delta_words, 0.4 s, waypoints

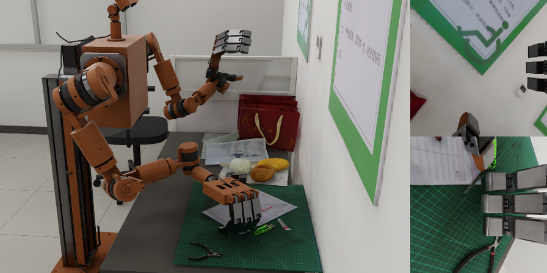R 134 839 1414, 5 99 10, 29 -11 95, 12, tips -135 -60 124, -116 -78 114, -89 -100 112, -68 -126 103. L 168 457 2171, 92 38 -8, 37 -92 -6, 121, tips -131 38 143, -217 178 106, -191 209 105, -162 233 93. Camera 866, 0 34 94, 100 0 0

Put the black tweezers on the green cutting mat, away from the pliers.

R left 62 down 3 away 29 tipnear 3 ccw 4 close 1t500500500i500500500m500500499r500500500 L right 1 up 1 away 3 tipaway 0t500500500i501499501m501499501r500500500
